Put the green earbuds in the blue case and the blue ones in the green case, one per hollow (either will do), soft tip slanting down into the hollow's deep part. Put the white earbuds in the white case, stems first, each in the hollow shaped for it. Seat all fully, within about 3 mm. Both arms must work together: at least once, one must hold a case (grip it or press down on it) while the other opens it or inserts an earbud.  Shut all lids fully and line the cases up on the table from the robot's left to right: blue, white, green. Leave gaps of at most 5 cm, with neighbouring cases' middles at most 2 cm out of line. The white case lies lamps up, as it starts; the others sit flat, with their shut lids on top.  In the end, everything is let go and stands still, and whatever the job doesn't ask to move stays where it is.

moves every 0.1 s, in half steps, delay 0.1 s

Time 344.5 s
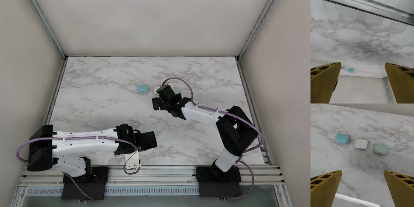C560 R512719382487573567597498522094 L472716319493594533402500480093

R492462514514498508500
R495474511509498505500
R498488506
hold
hold
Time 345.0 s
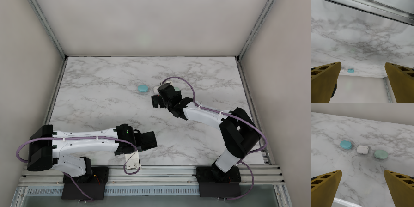C560 R511714383483568571597499524094 L472716319493594533402500480093

hold
hold
hold
hold
hold
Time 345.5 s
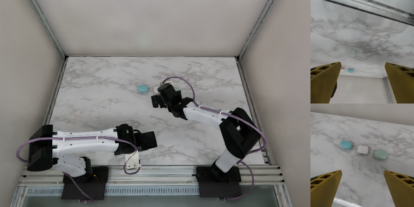C560 R511714383483568571597499524094 L472716319493594533402500480093

hold
hold
hold
hold
hold
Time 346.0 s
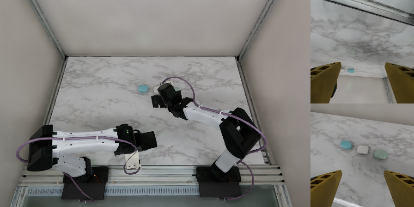C560 R511714383483568571597499524094 L472716319493594533402500480093

hold
hold
hold
hold
hold
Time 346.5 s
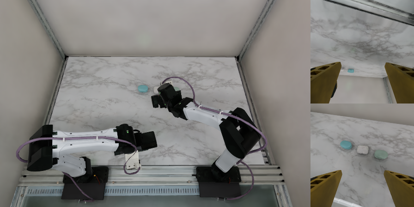C560 R511714383483568571597499524094 L472716319493594533402500480093

done
